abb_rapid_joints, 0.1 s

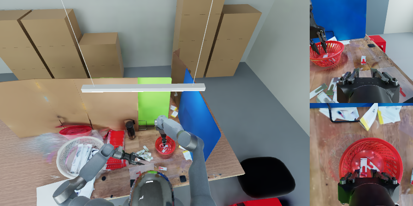R joints 34 91 -110 43 -129 23 65, 594 -68 54, -8 -8 -99, -99 -11 9, 31. L joints 29 -39 18 -83 -31 -4 69, 410 93 90, -8 -88 -47, -100 9 0, 33. Camera -73 -11 1296, 68 3 -73, 4 -100 0
T_ROB_R: MoveAbsJ [33.7,91.2,-109.8,43.1,-129.2,22.7,65.4], vmax, fine, tool0;
T_ROB_R: g_MoveTo 30.6;
T_ROB_L: MoveAbsJ [28.9,-38.5,17.8,-82.6,-31.0,-3.5,69.0], vmax, fine, tool0;
T_ROB_L: g_MoveTo 32.5;

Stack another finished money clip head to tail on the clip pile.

T_ROB_R: MoveAbsJ [31.7,90.8,-107.3,41.1,-131.6,22.2,66.3], vmax, fine, tool0;
T_ROB_R: g_MoveTo 31.0;
T_ROB_L: g_MoveTo 33.8;
